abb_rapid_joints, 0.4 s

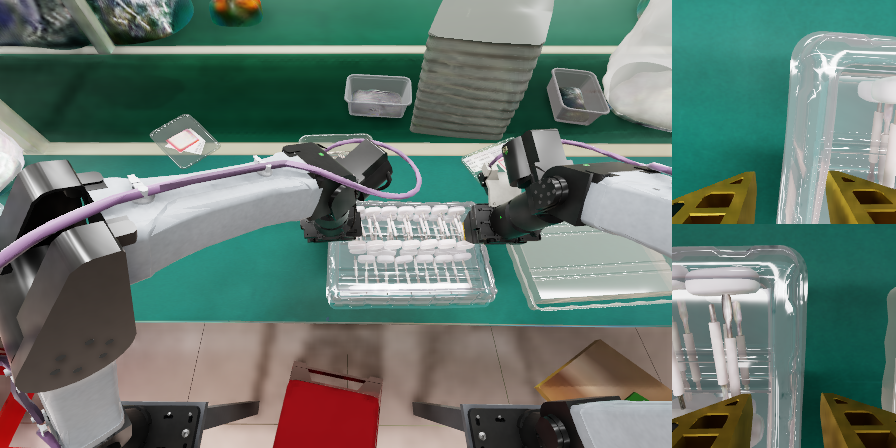R joints 6 92 55 -37 2 4, 326 -284 57, 28 0 -96, 2 -100 1, 30. L joints -47 122 94 -51 -12 -51, 331 9 51, 28 2 -96, 9 -100 1, 31. Camera 59 -6 560, 49 1 -87, 1 -100 0
T_ROB_R: MoveAbsJ [5.6,92.0,55.0,-36.9,1.6,4.1], vmax, fine, tool0;
T_ROB_R: g_MoveTo 30.0;
T_ROB_L: MoveAbsJ [-46.9,121.7,93.5,-51.0,-12.5,-50.6], vmax, fine, tool0;
T_ROB_L: g_MoveTo 31.1;

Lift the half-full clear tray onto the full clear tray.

T_ROB_R: MoveAbsJ [5.4,92.5,54.8,-36.7,1.0,4.7], vmax, fine, tool0;
T_ROB_R: g_MoveTo 30.6;
T_ROB_L: MoveAbsJ [-48.1,121.4,93.0,-50.7,-12.4,-48.4], vmax, fine, tool0;
T_ROB_L: g_MoveTo 31.5;
